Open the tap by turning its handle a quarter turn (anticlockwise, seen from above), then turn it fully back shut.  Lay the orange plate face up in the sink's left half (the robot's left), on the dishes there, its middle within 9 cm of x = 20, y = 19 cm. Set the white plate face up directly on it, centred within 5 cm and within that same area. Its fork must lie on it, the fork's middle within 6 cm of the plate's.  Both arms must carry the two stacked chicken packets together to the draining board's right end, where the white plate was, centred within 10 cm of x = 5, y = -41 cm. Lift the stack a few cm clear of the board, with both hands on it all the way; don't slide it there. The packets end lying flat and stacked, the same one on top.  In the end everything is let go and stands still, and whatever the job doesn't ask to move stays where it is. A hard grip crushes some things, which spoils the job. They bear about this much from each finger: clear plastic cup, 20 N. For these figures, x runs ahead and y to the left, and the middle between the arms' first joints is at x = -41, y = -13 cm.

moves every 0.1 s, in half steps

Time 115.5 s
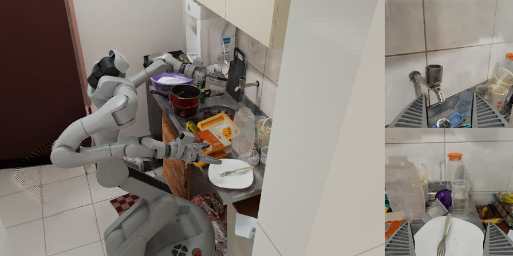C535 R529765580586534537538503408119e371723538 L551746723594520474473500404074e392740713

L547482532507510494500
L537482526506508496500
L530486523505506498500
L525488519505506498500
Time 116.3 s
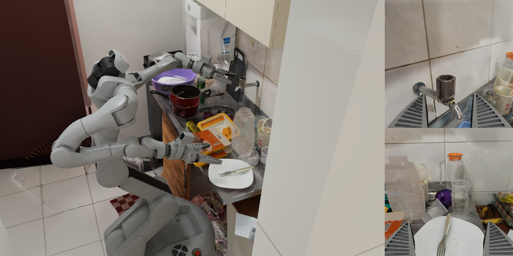C535 R529765580586534537538503408119e371723538 L562743729592519467465505406074e406733719

L509496506502502501500
L509498506
L510496508503502499500
L509498506
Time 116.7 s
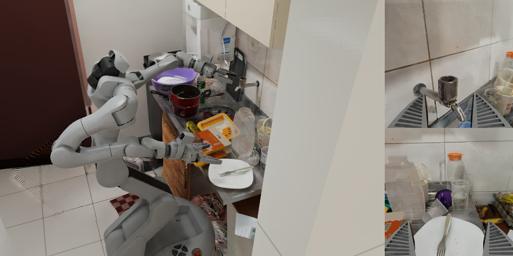C535 R529765580586534537538503408119e371723538 L563743730592519466464506407074e408731720

L505498504
hold
hold
hold
L510502497500504500500
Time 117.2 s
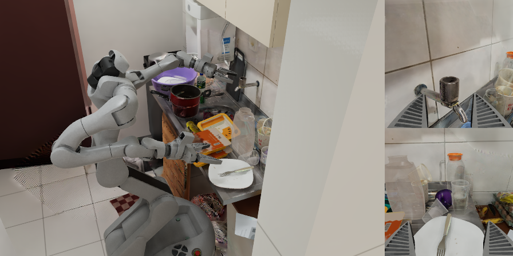C535 R529765580586534537538503408119e371723538 L564743730592520465463506407074e410731720

L517502494
L533500492500504500500
L543504485500506500500
L550500484
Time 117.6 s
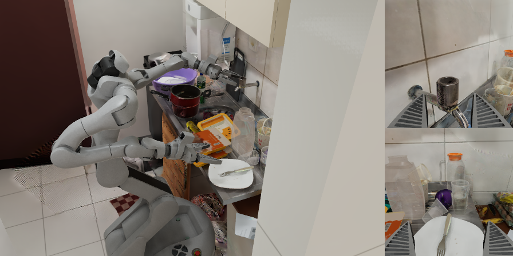C535 R529765580586534537538503408119e371723538 L571745727590520462460506409074e417729720

L550498484499504497500
L542498487
L534496490
L528500490
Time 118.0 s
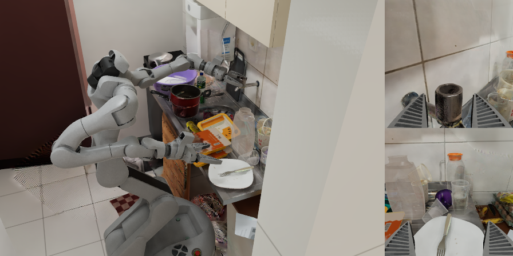C535 R529765580586534537538503408119e371723538 L578746724589520460458506409074e425727719

L523500492
L517500494
L515500495
L510500497
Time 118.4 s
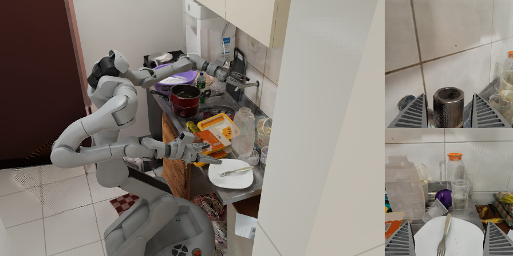C535 R529765580586534537538503408119e371723538 L582747723590519460458506409074e428726718

L507500499
L510502497
L510502496
L510500497
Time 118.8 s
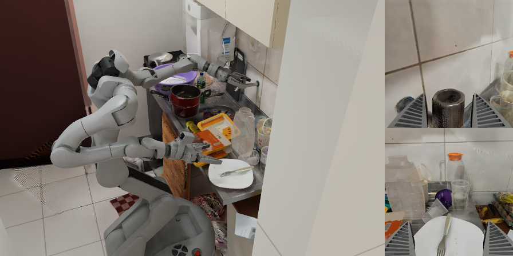C535 R529765580586534537538503408119e371723538 L583747722590519460458506409074e429726718

L509500499
L506500500
hold
L502500501500500500495
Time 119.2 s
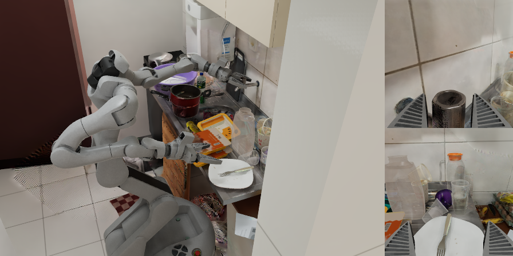C535 R529765580586534537538503408119e371723538 L584747722590519460458506409073e430726718

L502500501500500500495
L500500500500500500494
L500500500500500500494
L500500500500500500494
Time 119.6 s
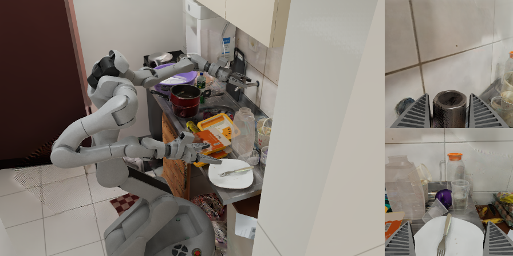C535 R529765580586534537538503408119e371723538 L584747722590519460458506409063e430725718

L500500500500500500494
L500500500500500500494
L500500500500500500494
L500500500500500500494
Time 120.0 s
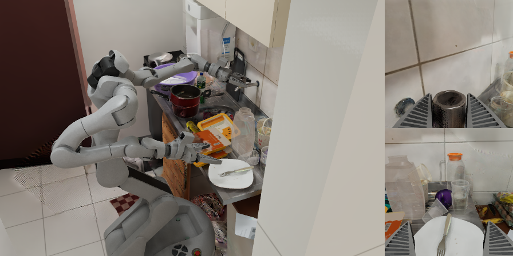C535 R529765580586534537538503408119e371723538 L584747722589519460458506409056e430725718

L502500501500500500494
L501500503500500500495
L501500503500500500495
L501500503500498500507
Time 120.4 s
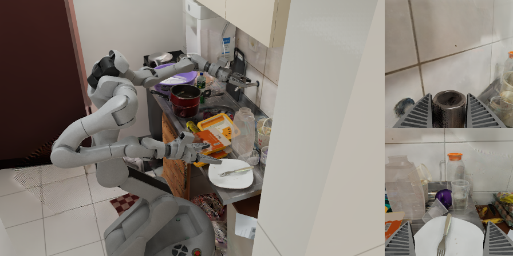C535 R529765580586534537538503408119e371723538 L584747722589519459458506410055e430725718

hold
hold
hold
hold
L500500500
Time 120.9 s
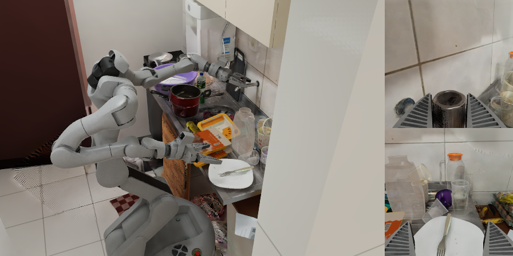C535 R529765580586534537538503408119e371723538 L584747722590519460458506409055e430726718

L499500497500496500500
L499500497500492500500
L498502495500488500500
L498500495501484498500
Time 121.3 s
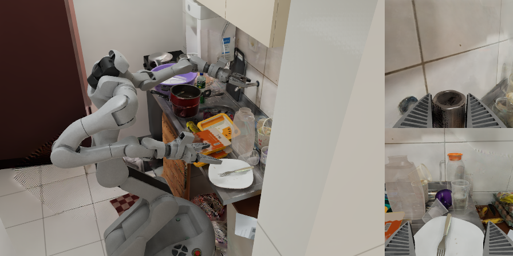C535 R529765580586534537538503408119e371723538 L584747722593519467466507406055e426730716

L498500495501482498500
L498502495499480497500
L497500497499478497500
L497500497499478497500
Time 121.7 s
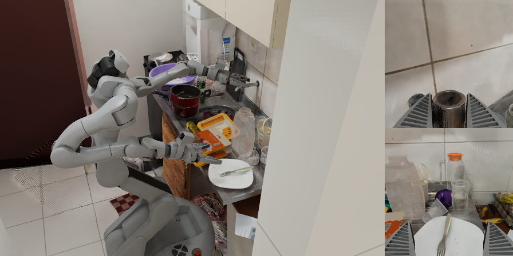C535 R529765580586534537538503408119e371723538 L585747724597518484482508402055e420739712

L498500495499478497500
L498500495499476497500
L498500495499476497500
L496500494499478497500
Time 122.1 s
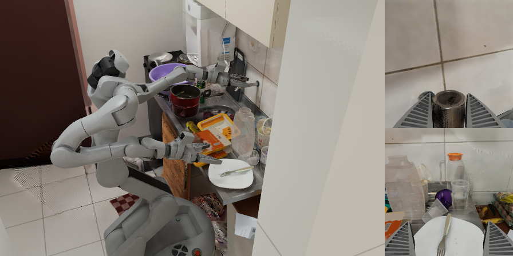C535 R529765580586534537538503408119e371723538 L584746726599516502501509400054e418746705

L498500495499478497500
L498502495499478497500
L498502495499478497507
L498502495498478499500
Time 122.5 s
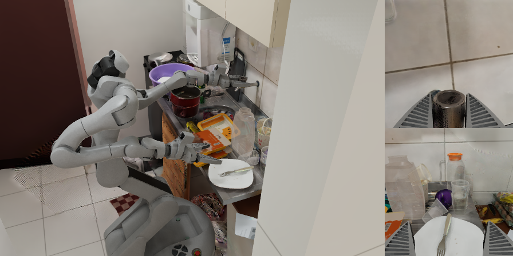C535 R529765580586534537538503408119e371723538 L584746728597514520519510402053e419752697

L497502492498476499500
L497502492499476497500
L499502493499478497500
L499502493499478497507
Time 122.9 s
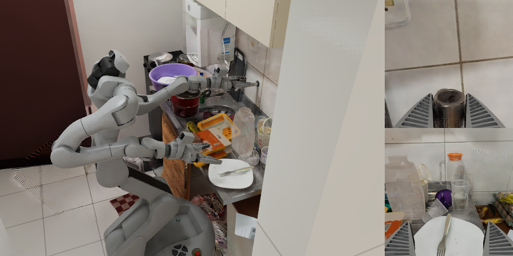C535 R529765580586534537538503408119e371723538 L582746729592512538537510408052e423755688

L499502491499478497500
L499502491499478497500
L501502492499478497500
L503502493499478497507
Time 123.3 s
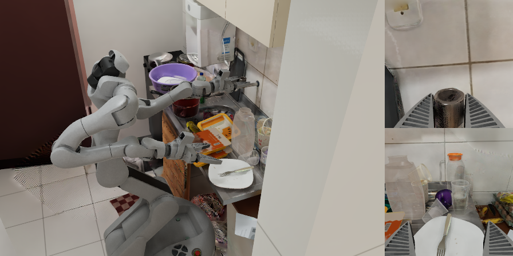C535 R529765580586534537538503408119e371723538 L581746730583510554554510416050e428757679

L503502493499476497500
L503502493499476497500
L504502491499478497500
L504502491499478497500
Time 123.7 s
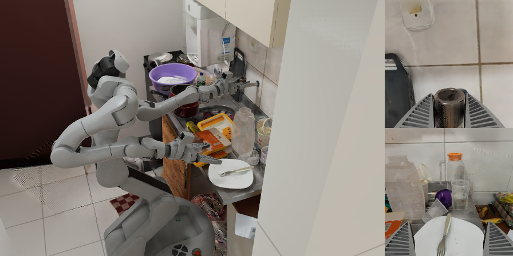C535 R529765580586534537538503408119e371723538 L580746731572508569569510428050e436755671

L504502491499478497500
L504502491499478497500e547474485
L506502491499478497500e549468490
L507500494499478497507
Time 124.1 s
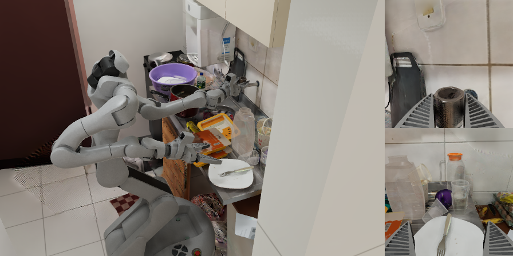C535 R529765580586534537538503408119e371723538 L578746731558507581581509442048e445750666

L507500494499478497500
L507500494499480497500
L507500494499482497500
L507500494499486497500
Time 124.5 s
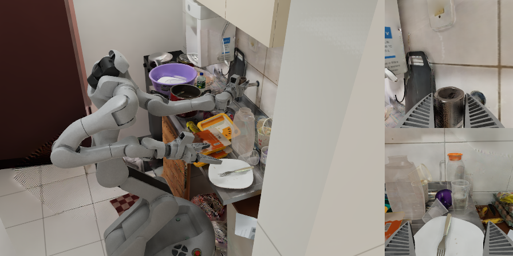C535 R529765580586534537538503408119e371723538 L577746732544505590589507456048e454743664

L507498494498488499500
L507500494498492499500
L500500500500500500500
L500500500500500500507
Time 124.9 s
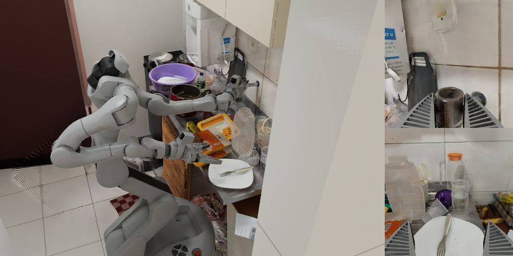C535 R529765580586534537538503408119e371723538 L577745731543504590590507457046e455741663

L494498489
L504502491500500500507
L505502493
L504504495
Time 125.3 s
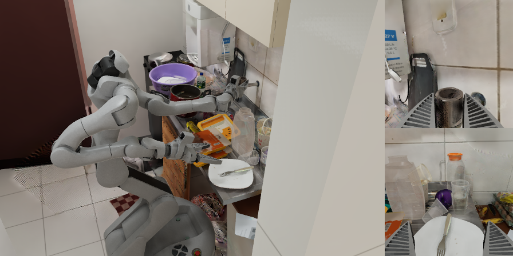C535 R529765580586534537538503408119e371723538 L576744730543504590590507457045e455741663

L505504493
L505502493
L505504493
L504504495
L505504493
L505504493
L504504495
L505504493
L505504493
L502506496497502503500
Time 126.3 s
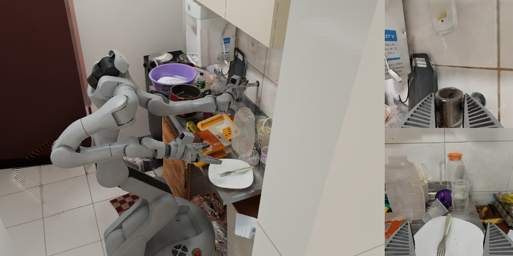C535 R529765580586534537538503408119e371723538 L576744730543504590590507457045e455742663

L499510497494504504500
L497510497495508502500
L496508498497512501500
L496508500498516504500
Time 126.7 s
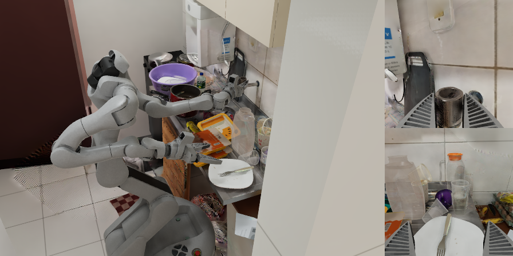C535 R529765580586534537538503408119e371723538 L577745729549506587587507451044e450746663

L496508500498520504500
L497508501498522504500
L497508501498522504500
L497508501498524504507
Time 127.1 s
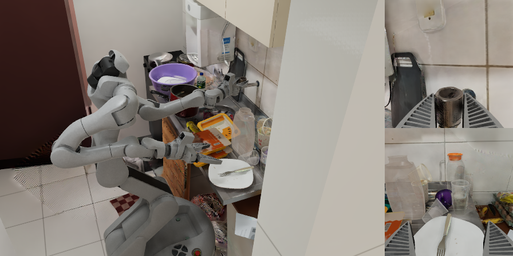C535 R529765580586534537538503408119e371723538 L577745729562508578578508438044e441752667

L497508501498524504500
L497508501498524504500
L499508502498524504500
L499508502500524504500
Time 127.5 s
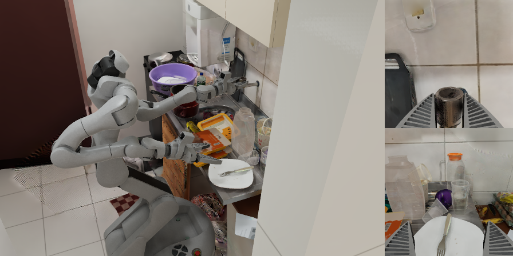C535 R529765580586534537538503408119e371723538 L578745729575509566565509425044e432756673

L499508502500524504500
L499508502498524504500
L499508502498524504500
L497508501498524504500
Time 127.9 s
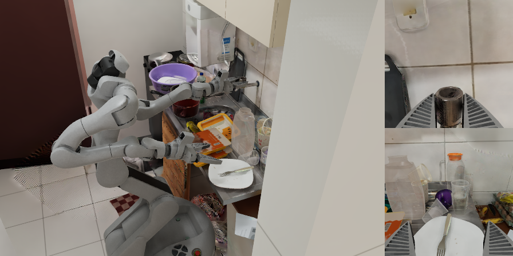C535 R529765580586534537538503408119e371723538 L578745728582510557556509418044e427757678

L500500500500500500500
L500500500500500500500
L504500502498508499500
L499502502
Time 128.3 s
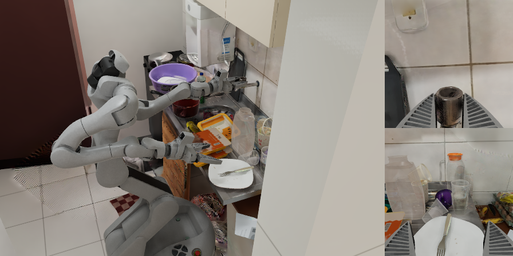C535 R529765580586534537538503408119e371723538 L577744728582510556556509417043e426758679

L503502503
L501500503
L491500496
L482500491
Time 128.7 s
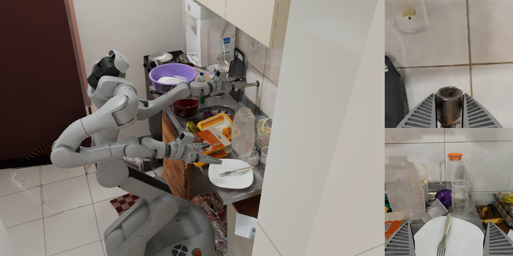C535 R529765580586534537538503408119e371723538 L576744727583510556555508417042e425758679

L481500503499500502507
L490504509
L496504509
L496504509502498501507
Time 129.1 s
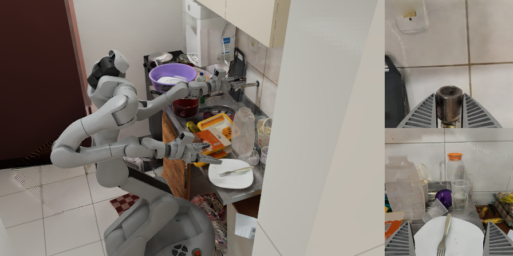C535 R529765580586534537538503408119e371723538 L575744726583510555554508416041e424758679

L494504509
L494502510
L495502511
L496504509
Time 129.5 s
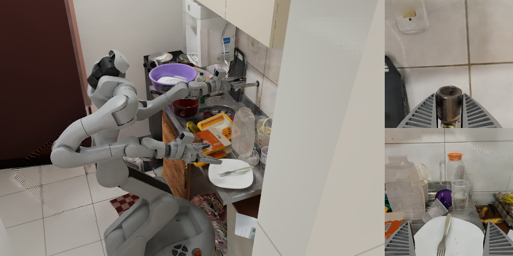C535 R529765580586534537538503408119e371723538 L575744726583510555554508416040e424758679

L494504509500498500528
L494504510500498500528
L498502506499498502515
hold
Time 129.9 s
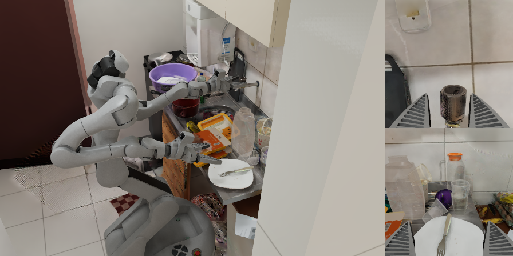C535 R529765580586534537538503408119e371723538 L574744728582510556555509417066e424758679

hold
hold
hold
L507504503
L512506507
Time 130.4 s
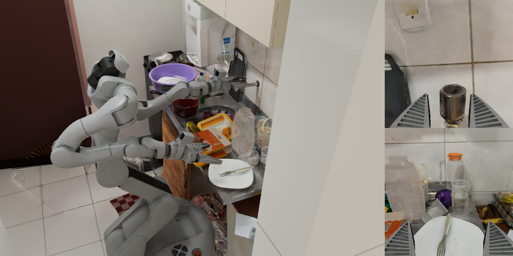C535 R529765580586534537538503408119e371723538 L575745728582511556555509417066e424758679

L515504511
L515502511
L516502509
L512502507
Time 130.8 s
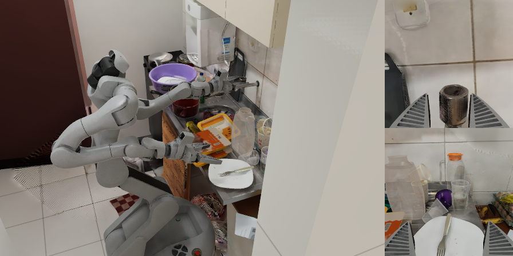C535 R529765580586534537538503408119e371723538 L578746730582511556556509417066e426757680

L511502505500502500500
L509500504
L509500506
L509500506
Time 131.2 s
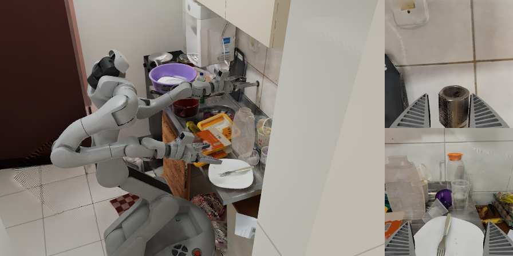C535 R529765580586534537538503408119e371723538 L579746731582511556555510417066e427756681

L507502503
L506500502
hold
L502498501500500500495
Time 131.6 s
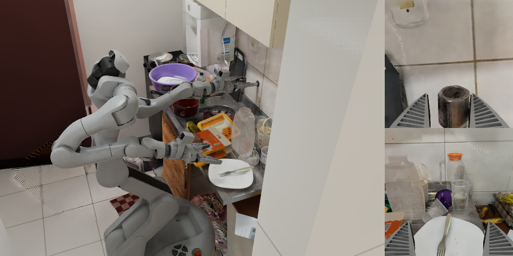C535 R529765580586534537538503408119e371723538 L580747732582511556555510417065e428756681

L502498501500500500495
L500498500500500500494
L499498502500498500494
L499498502500498500494
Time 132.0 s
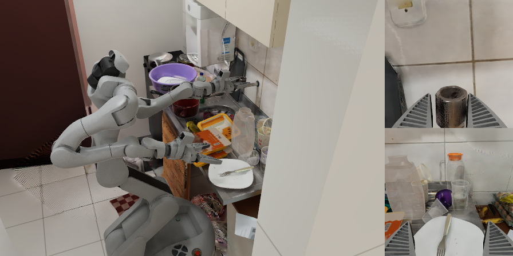C535 R529765580586534537538503408119e371723538 L581747731583511555555509417057e428756681

L498498504500498500494
L498498506502498501494
L497498507502498501494
L496498509500498500494
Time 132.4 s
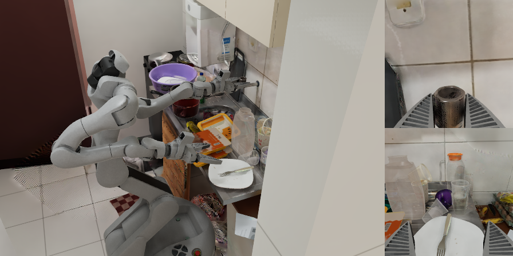C535 R529765580586534537538503408119e371723538 L581747730583511555554509417050e428756681

L496498509500498500494
L496498509502498501495
L496498509502498501495
L496498509500498500507
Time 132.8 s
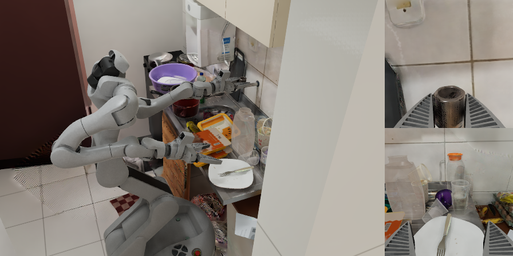C535 R529765580586534537538503408119e371723538 L581747730583511555554509417050e428756681

L496498509
L496498509
L496498509
L496498509
L496498509
L496498509
L496498509
L494498510500500500500
L491498511
